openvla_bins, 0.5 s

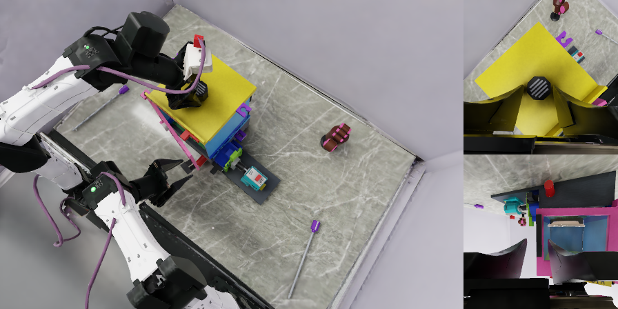R -141 49 721, 58 -18 79, -55 -80 22, 49. L -85 -164 645, 76 9 65, 9 97 -24, 68. Camera 883, 0 -25 -97

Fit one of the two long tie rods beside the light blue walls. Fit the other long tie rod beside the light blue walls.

119 121 81 159 114 132 147 111 126 102 127 128 129 203
